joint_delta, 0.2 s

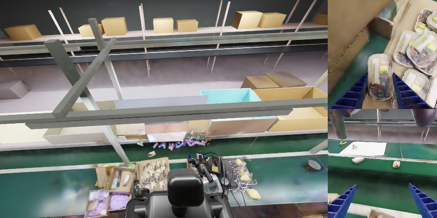R joints 10 -20 6 -135 -9 39 -82, 441 -214 236, 95 16 -26, 17 -99 1, 103. L joints 32 20 -27 -128 -36 64 21, 211 291 17, 55 37 -75, 56 -83 0, 51. Camera -73 49 1337, 70 -1 -71, -4 -100 -3

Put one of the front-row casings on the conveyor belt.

L505504498453509534524482
